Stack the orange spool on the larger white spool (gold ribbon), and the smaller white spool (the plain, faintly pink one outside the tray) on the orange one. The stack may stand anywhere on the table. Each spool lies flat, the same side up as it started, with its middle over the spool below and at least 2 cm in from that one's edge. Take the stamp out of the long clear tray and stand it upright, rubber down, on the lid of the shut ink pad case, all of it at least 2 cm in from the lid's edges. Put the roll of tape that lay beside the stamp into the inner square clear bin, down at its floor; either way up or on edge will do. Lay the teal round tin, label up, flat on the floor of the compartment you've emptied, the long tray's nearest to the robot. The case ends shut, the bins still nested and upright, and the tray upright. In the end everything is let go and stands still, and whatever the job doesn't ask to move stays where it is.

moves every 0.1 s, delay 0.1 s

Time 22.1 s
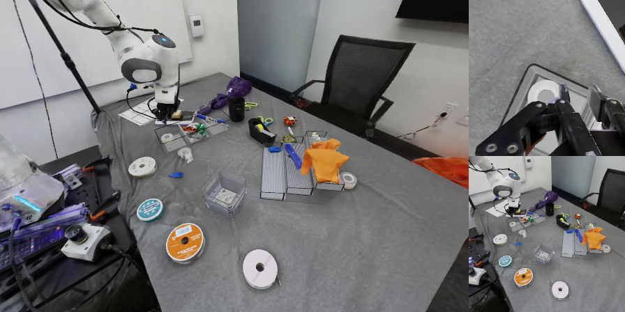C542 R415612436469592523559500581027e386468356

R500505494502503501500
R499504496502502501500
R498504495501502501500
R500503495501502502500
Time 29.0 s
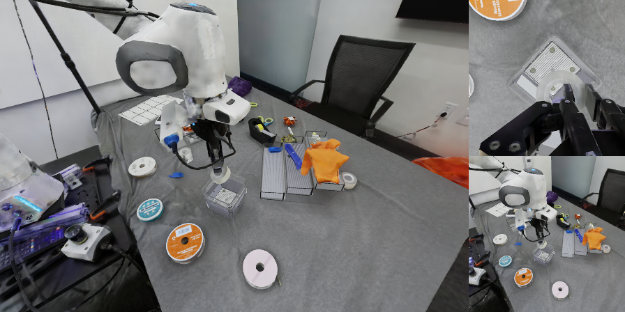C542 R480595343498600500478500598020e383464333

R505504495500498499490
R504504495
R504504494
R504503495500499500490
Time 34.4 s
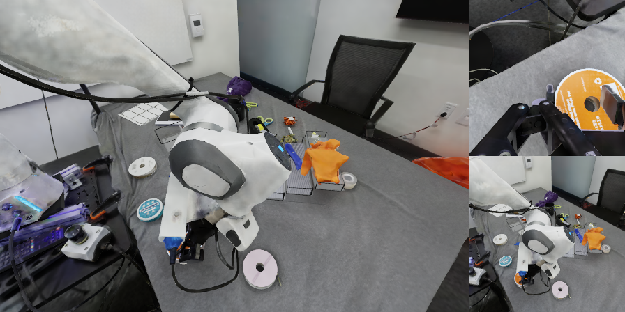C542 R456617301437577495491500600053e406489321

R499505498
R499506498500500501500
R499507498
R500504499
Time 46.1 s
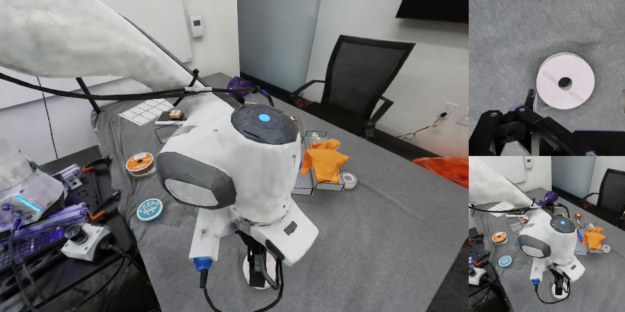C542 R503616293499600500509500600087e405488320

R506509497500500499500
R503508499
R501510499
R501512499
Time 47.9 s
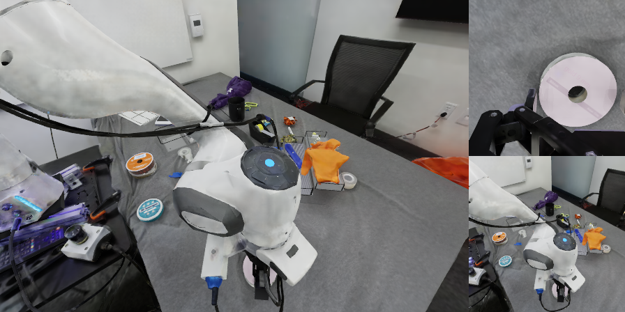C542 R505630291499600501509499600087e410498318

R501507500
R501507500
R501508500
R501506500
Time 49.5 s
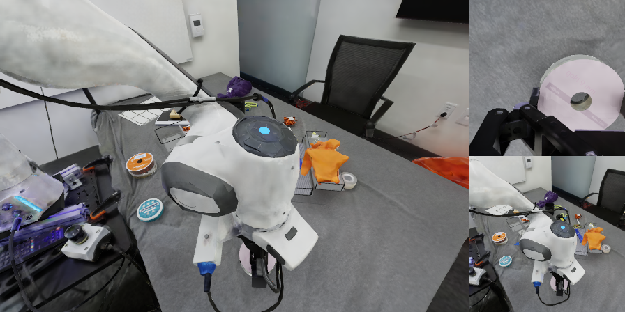C542 R503617294500600501509499600081e405489321

R478479518
R478482518
R476485519
R475487521
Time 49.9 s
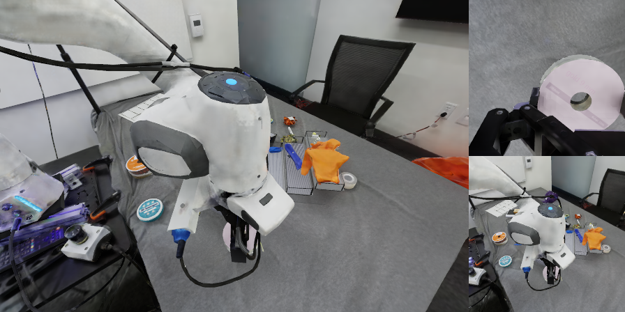C542 R494607301499600501509499600081e397477325

R475490522
R475492522
R475494522
R474495522
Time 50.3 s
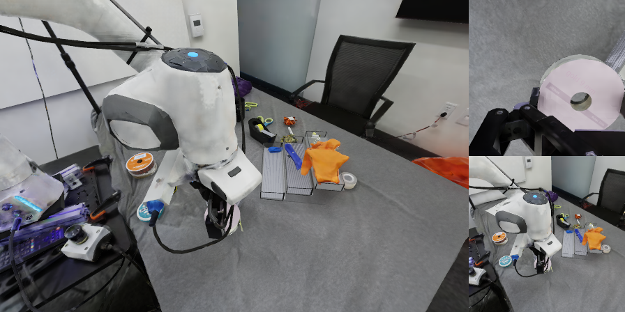C542 R483603311499600501509499600081e389469329

R474496523
R474497522
R475498523
R474499523
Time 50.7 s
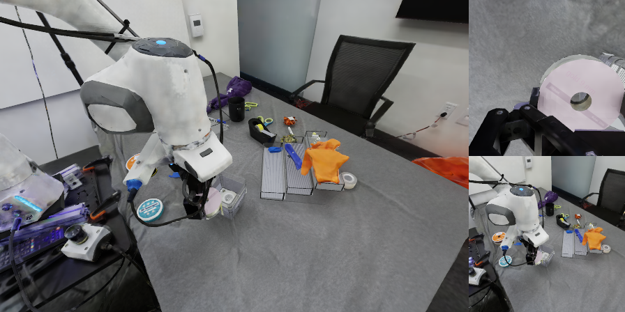C542 R472602320499600501509499600081e381463333

R474500523
R474500522
R475501522
R475501522
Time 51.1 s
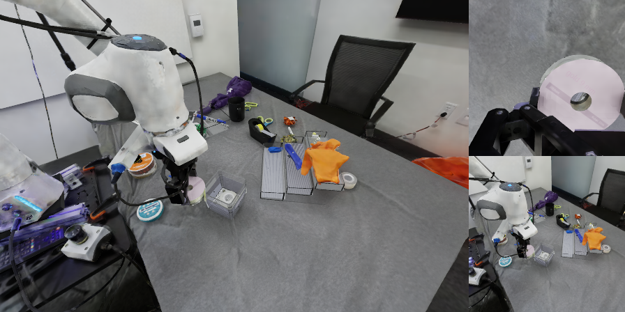C542 R461602330499600501509499600081e374459337

R475502522
R475501523
R475502523
R474502523
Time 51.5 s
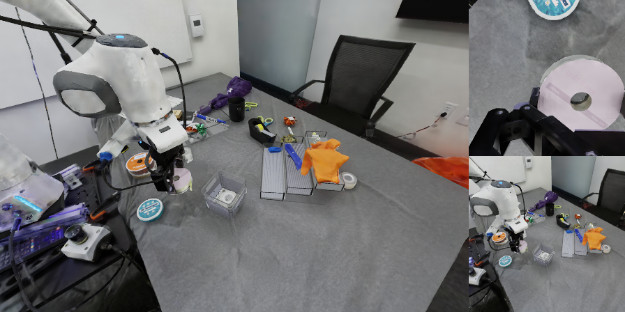C542 R450603340499600501509499600081e367456339

R474502522
R475501522
R475501523
R475502523
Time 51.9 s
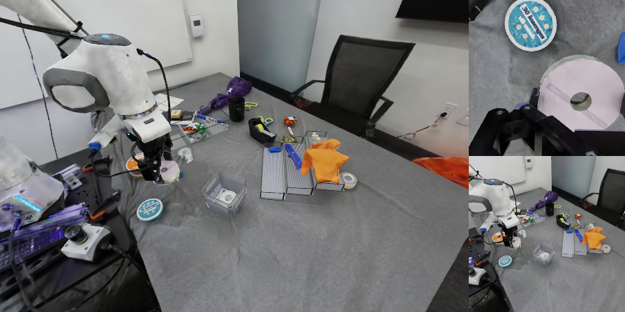C542 R439604349499600501509500600081e361454342

R475502523
R475502523
R475502523
R474502523
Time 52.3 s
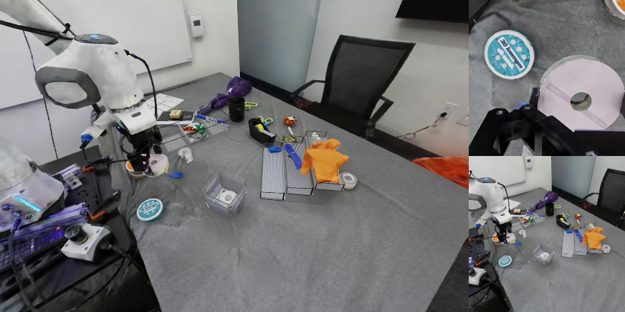C542 R428605359499600500509500600081e355452344

R475502523
R475502523
R475503523
R475503523
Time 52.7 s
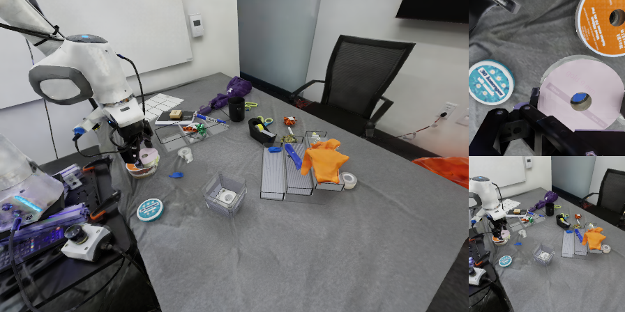C542 R418606367499600500509500600081e350451346

R475506523
R476508523
R486506513
R490509511
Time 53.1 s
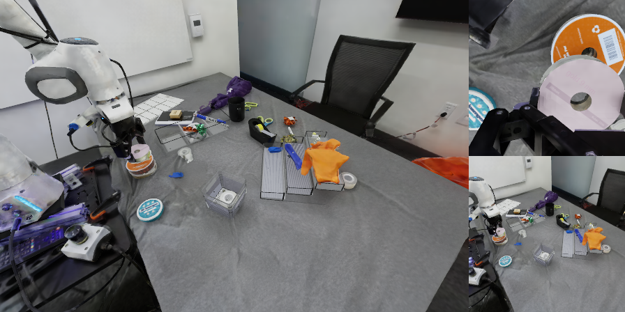C542 R407609377500600500509500600081e347451348

R491512510
R487514513
R493507508
R498507504
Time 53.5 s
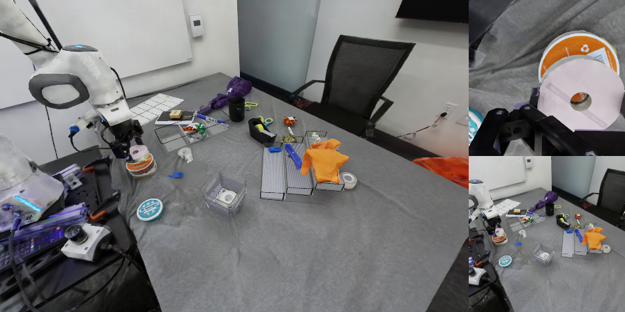C542 R402613381500600501509500600081e352452350

R500509503
R499512503
R500509503
R500507503
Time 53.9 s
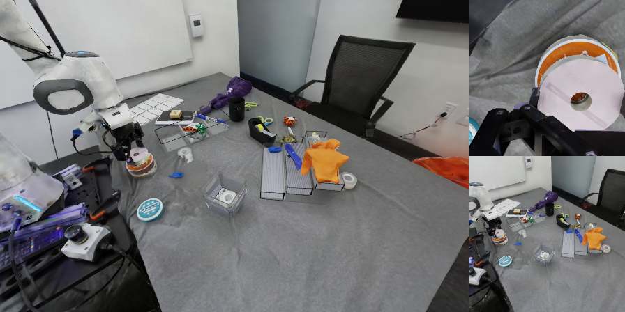C542 R401617382500600500509500600081e358453351

R500507502
R500507503
R500507503
R500504502
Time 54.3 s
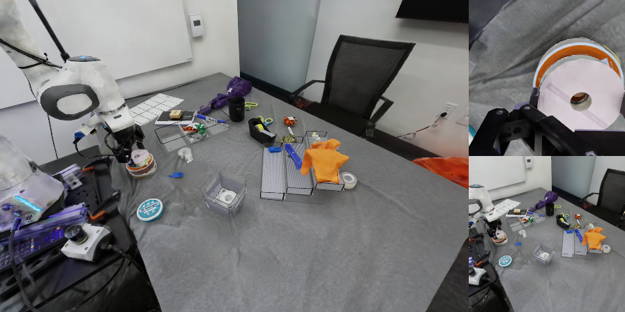C542 R401619382500600500509500600081e363455351

R500502501
hold
hold
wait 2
R501501501
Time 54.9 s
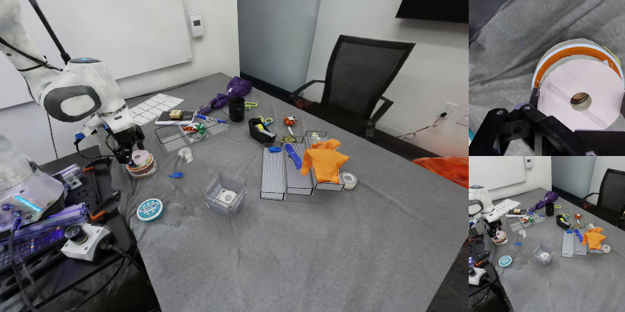C542 R401620382500600500509500600081e365456352

R501503501
R500503501500500500514
R500503500500500500507
R500501500500500500507
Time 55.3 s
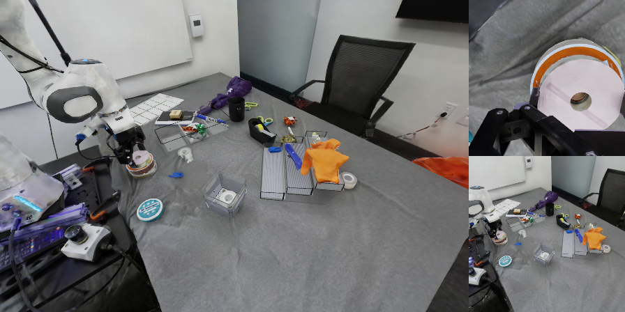C542 R401621382500600500509500600083e366456352

hold
hold
hold
R501488498
R503476495
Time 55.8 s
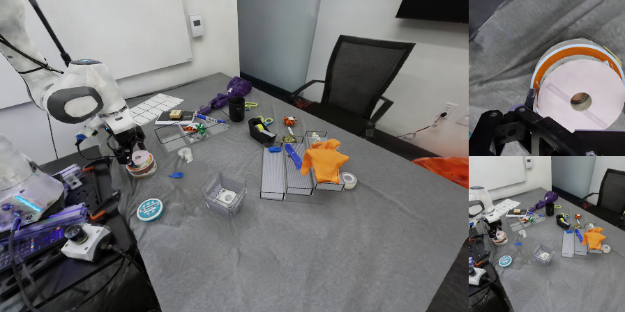C542 R401621383500600501509499600087e364456352

R507473481
R508478474e456490494
R512489469
R513498468
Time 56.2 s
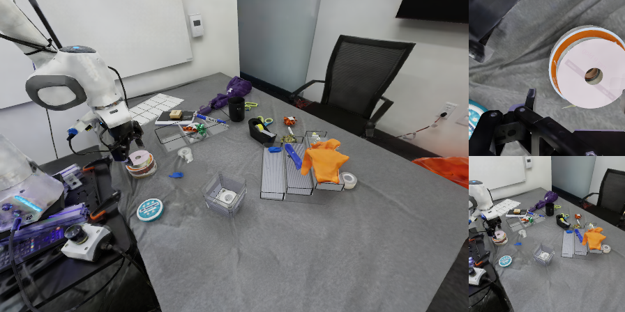C542 R405612376500600500509500600087e351452350

R513504468
R514505469
R514507470
R515508471
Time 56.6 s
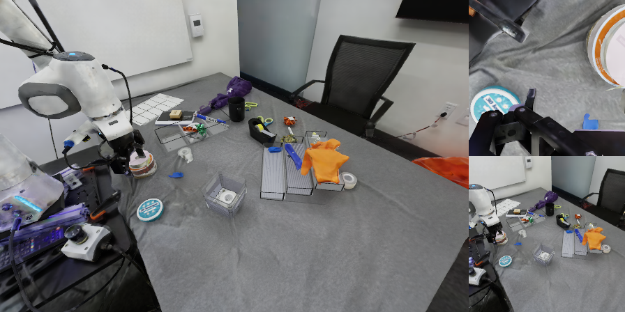C542 R410613362500600500509500600087e354452346

R515508471
R514507470
R514507470
R514507471
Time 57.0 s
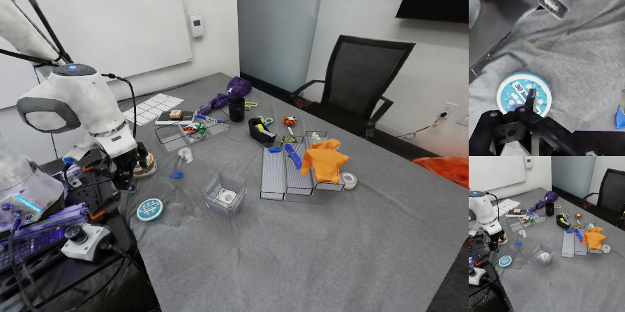C542 R416617350500600501509500600087e362454342

R509505483
R507505485
R507504486
R508506481
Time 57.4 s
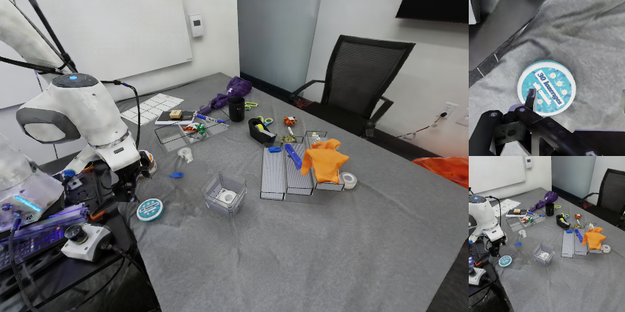C542 R420619342500600501509500600087e367455339

R506504488
R503506494
R502507495
R503509494
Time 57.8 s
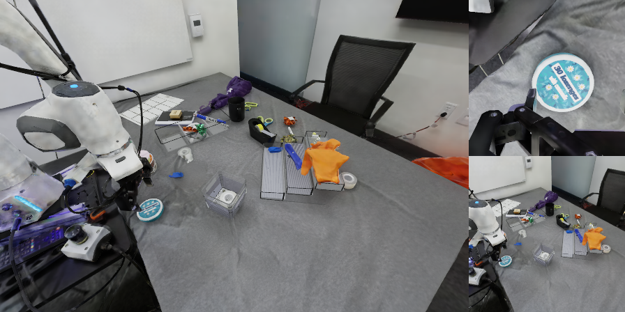C542 R422621337500600501509499600087e371457337

R503507496
R502505496
R501505496
R502506495
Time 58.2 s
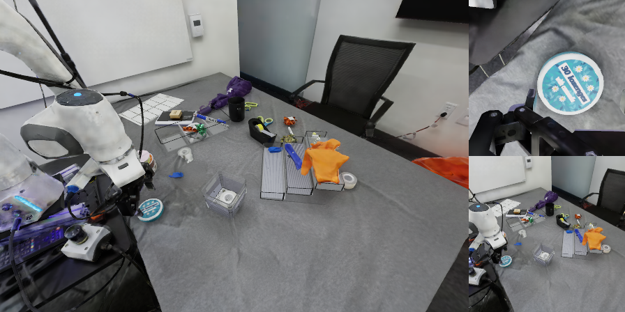C542 R423624336500600501509499600087e375459336

R502505497
R501502498
hold
hold
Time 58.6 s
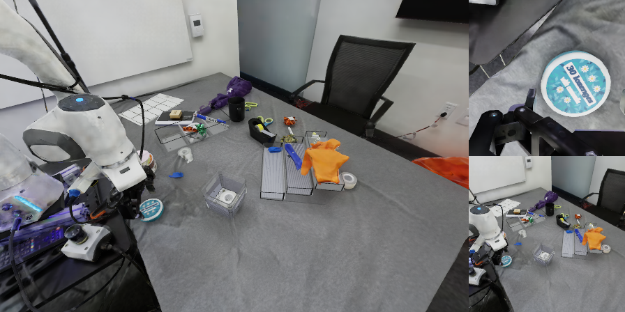C542 R423626335500600501509499600087e378460335

hold
R499504500
R498508501
R499508501
R501507500
R501506499
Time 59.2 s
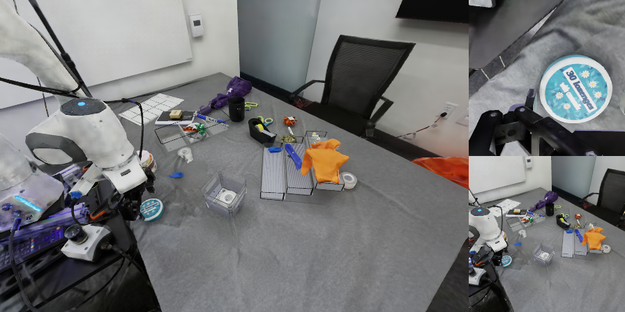C542 R423628335500600501509500600087e380462336

R500508500
R500508501
R501508500
R501506500
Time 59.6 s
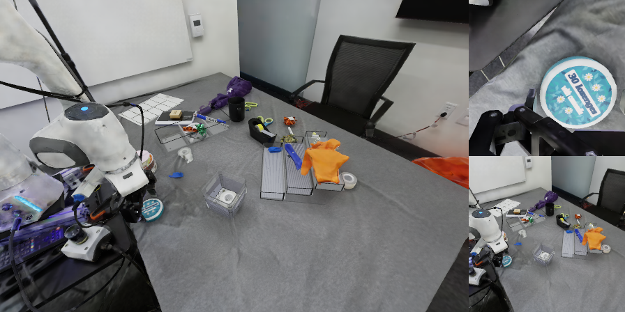C542 R423631335500600500509500600087e383464336

R501502500499500500460
R500499500499500500460
R500499501500500500460
R499500500500500500460
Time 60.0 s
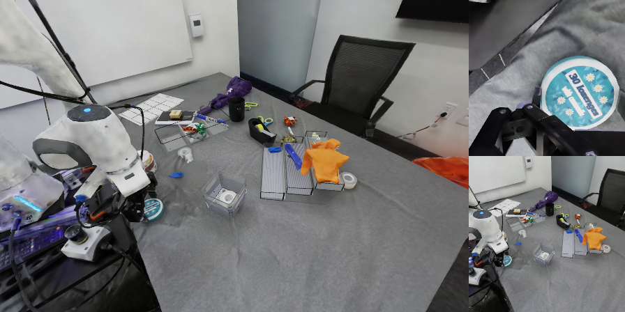C542 R423631335500600500508500600077e385465337

R500500499500500500460
R500500501500500500460
hold
hold
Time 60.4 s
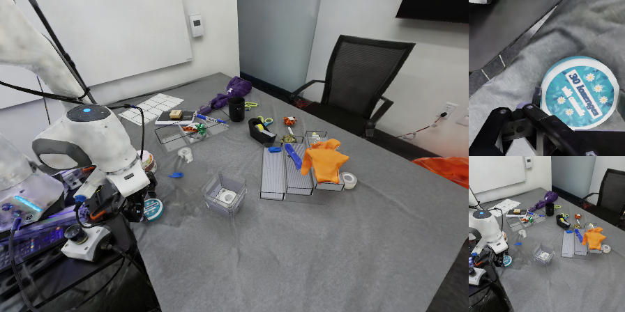C542 R423631335500600500509500600077e383464337

hold
R500486501
R500472502
R498461511
R497463518
R497473527
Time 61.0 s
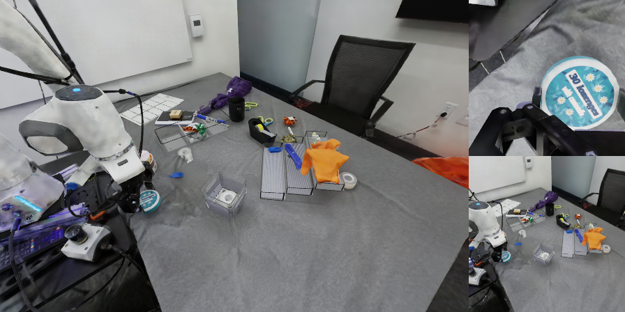C542 R423620338500600500508500600077e371457338

R498479529
R498486532
R498488533500501500490
R498492533
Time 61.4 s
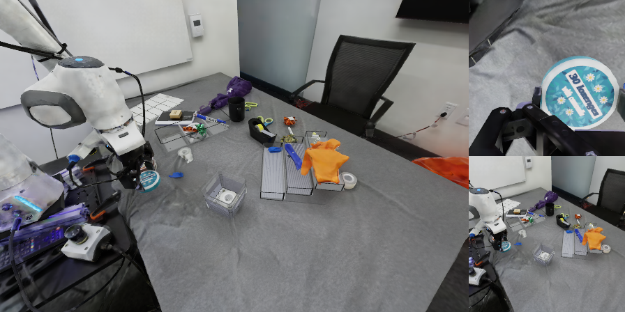C542 R423612350500600500509500600077e359453342

R499493534
R499496535500501500490
R499497534
R499498534
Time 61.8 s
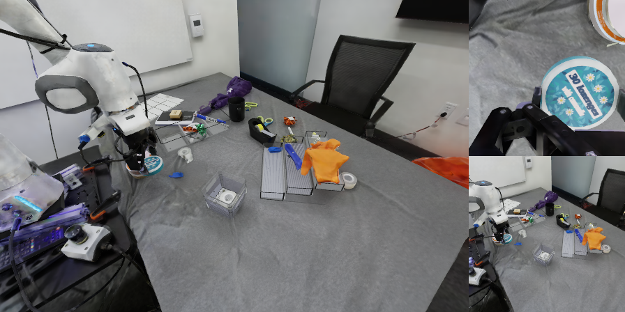C542 R422609365500600500510500600077e357453346

R500500534500501501490
R500501535
R500502535
R499501535
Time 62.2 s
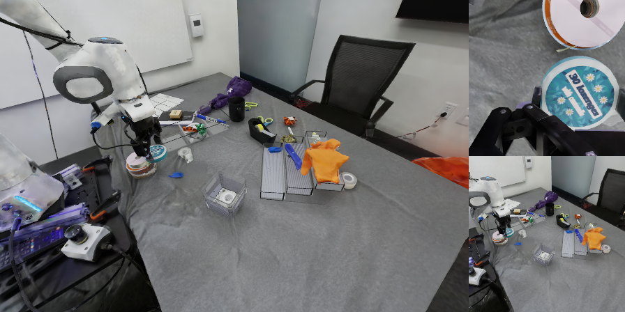C542 R422609379500600500511500599077e359454349

R499502534500501500490
R500502534
R500502534
R500501535
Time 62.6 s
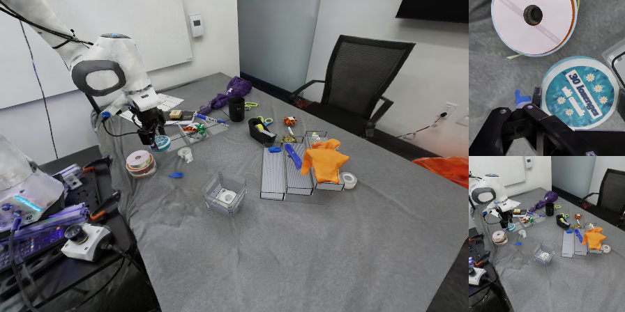C542 R421610392500600500511500599077e362455352

R499501535499501500490
R499502534
R500502534
R501501519
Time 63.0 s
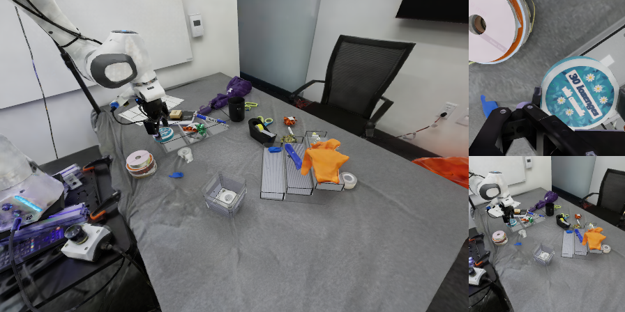C542 R421610407500600500512500599077e367457356

R501501516
R501501517500501500490
R500502522
R500501514
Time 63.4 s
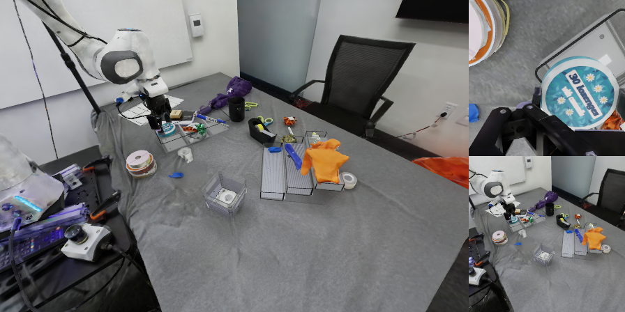C542 R421611417500600500513500599077e370459359

R501503507
R501506507
R500508508
R502506507
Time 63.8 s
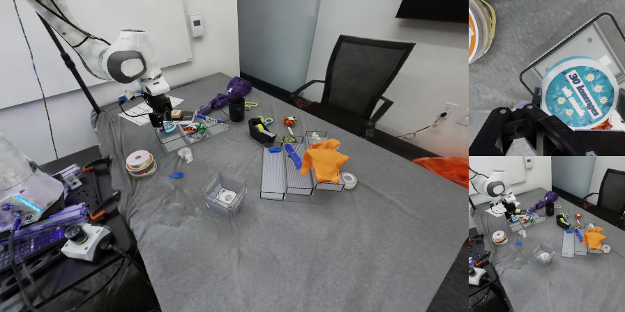C542 R420612421500600500513500599077e373461361

R502504505
R501504506
R500505507
R501504505
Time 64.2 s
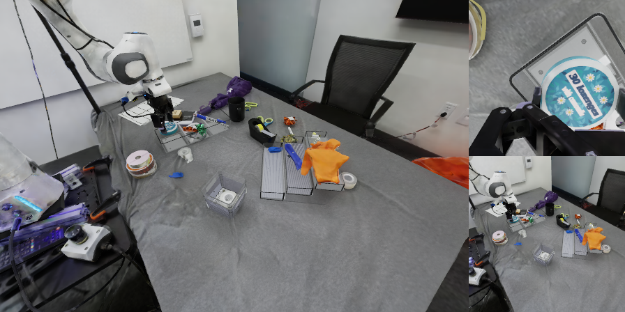C542 R420614424500600500513500599077e375462362

R502502502
hold
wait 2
R501510500
R500521500
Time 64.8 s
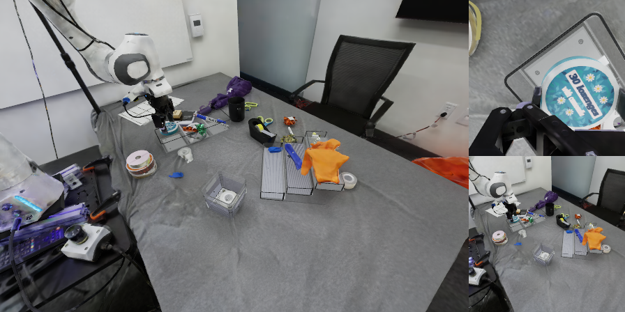C542 R421615425500600500513500599077e376464364

R500526501
R502520501
R502513501
R501511501
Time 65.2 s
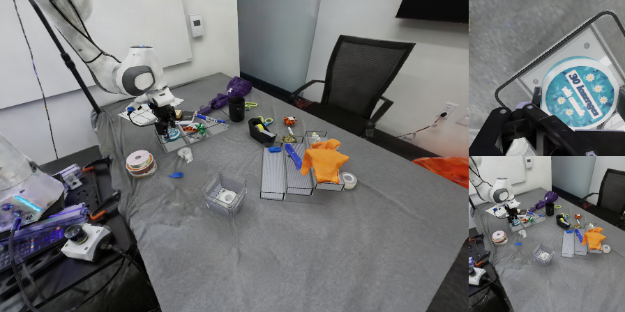C542 R421624425500600500513500599077e381468367

R500510501
R501508500
R501507500
R500507500
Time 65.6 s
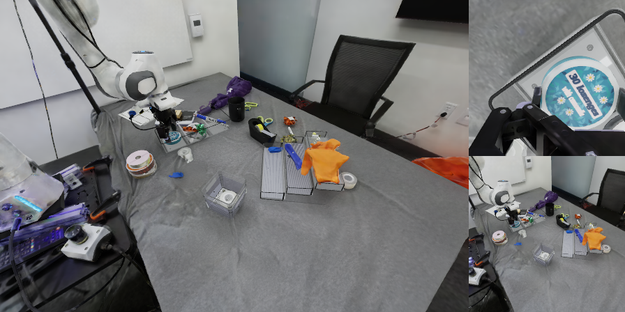C542 R421628425500600500513500599077e384471369

R501507501
R501505500
R501503500500501500514
R500501500500501500508
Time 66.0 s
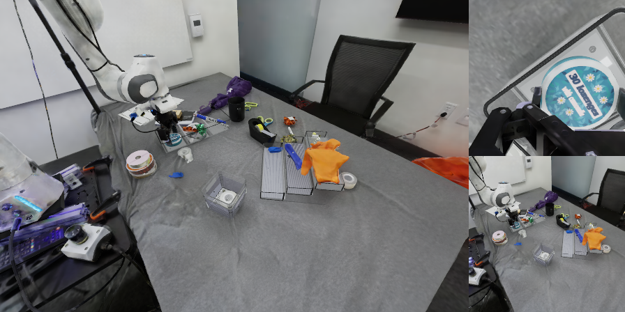C542 R421630425500600500513500599077e385472371

R500501501500500500508
hold
hold
hold
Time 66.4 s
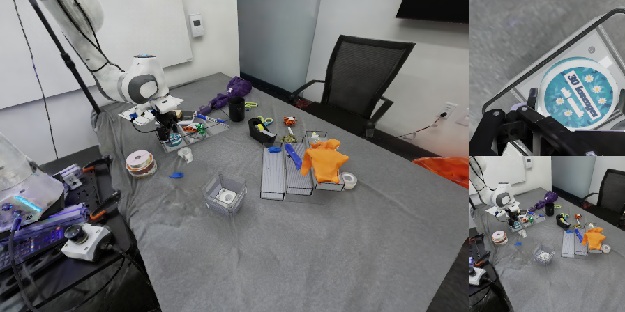C542 R421631425500600500514500599085e384472370

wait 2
R500488500
R500476500
R499455498
R497445498
R497441498
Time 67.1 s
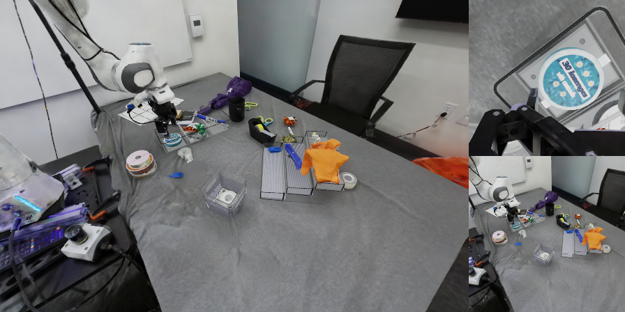C542 R421618425501600500514500599085e378466365

R496443498
R497468498
R497491498
R498507499
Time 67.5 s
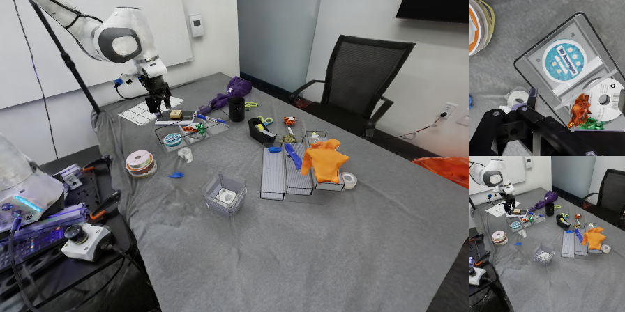C542 R421599425500600499514501599085e364456358

R501503499
R501498499
hold
hold
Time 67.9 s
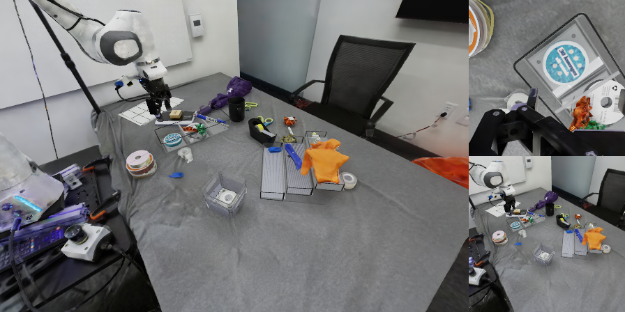C542 R421601425500600500514500599085e365457358

hold
hold
hold
hold
